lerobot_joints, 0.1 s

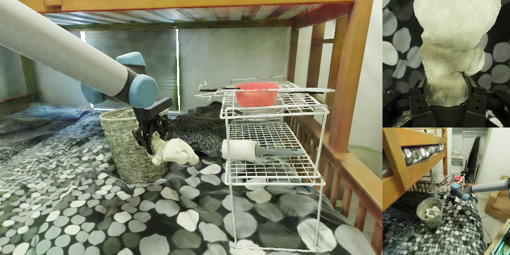R joints -169 -66 97 -134 -95 87, 630 232 193, 24 -5 -97, -95 -23 -22, 52. Camera 232 -476 511, 58 76 -30, 79 -61 -1
{"j1.pos": -169.3, "j2.pos": -66.1, "j3.pos": 97.0, "j4.pos": -134.2, "j5.pos": -95.4, "j6.pos": 87.3, "grip.pos": 62}

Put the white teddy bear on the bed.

{"j1.pos": -168.9, "j2.pos": -60.8, "j3.pos": 100.1, "j4.pos": -142.5, "j5.pos": -95.5, "j6.pos": 87.5, "grip.pos": 14}
